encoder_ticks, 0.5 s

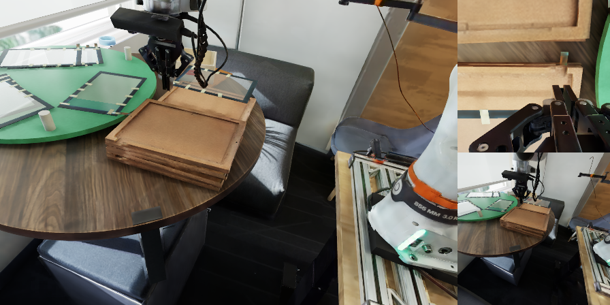R joints 8 20 -12 -107 4 126 79, 626 -37 83, -1 -1 -100, 100 9 -1, 8. Camera 295 485 391, 21 -74 -65, -93 -36 12
2142,2271,1906,828,2092,3486,2944,8

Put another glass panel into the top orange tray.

2149,2263,1901,815,2099,3497,2948,0
